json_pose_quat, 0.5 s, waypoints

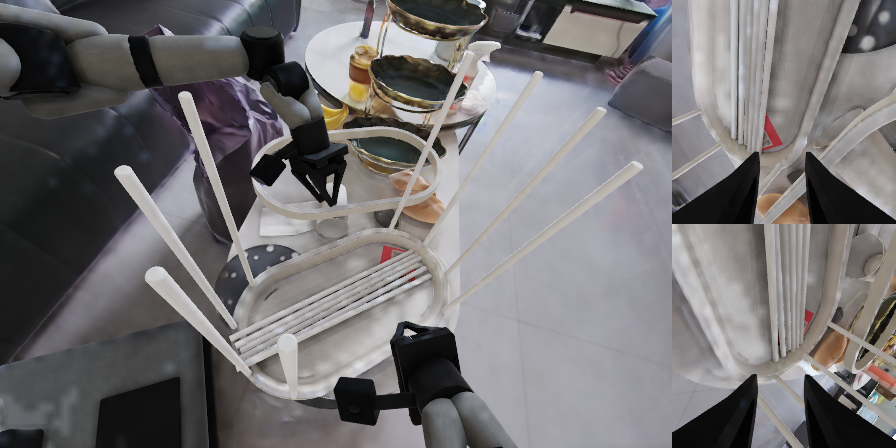R 552 0 147, 19 66 -73, -8 75 65, 29. L 501 256 164, 19 -47 -86, -38 77 -50, 29. Camera 382 -58 565, 25 52 -82, 95 -28 11
{"right": {"position": [0.552, 0.000, 0.147], "rotation": [0.105, -0.005, 0.930, 0.352], "gripper": 0.029}, "left": {"position": [0.501, 0.256, 0.164], "rotation": [0.041, -0.215, 0.941, -0.258], "gripper": 0.029}}

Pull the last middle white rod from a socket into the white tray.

{"right": {"position": [0.559, -0.027, 0.164], "rotation": [0.106, 0.000, 0.932, 0.347], "gripper": 0.030}, "left": {"gripper": 0.030}}
